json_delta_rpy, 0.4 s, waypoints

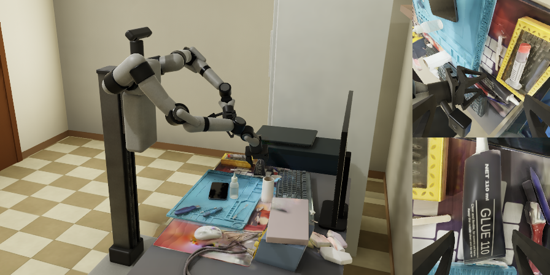R 530 124 48, 9 34 -94, 98 15 15, 58. L 370 207 165, 34 -63 -70, -16 69 -71, 89. Camera 900 -1663 843, -31 89 -34, 94 33 0

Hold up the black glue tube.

{"right": {"position": {"x": 3.7, "y": 11.1, "z": -31.1}, "rotation": {"roll": 0.2, "pitch": 0.0, "yaw": 0.0}, "grip": 0.66}, "left": {"position": {"x": -0.2, "y": 0.0, "z": -0.3}, "grip": 1.00}}
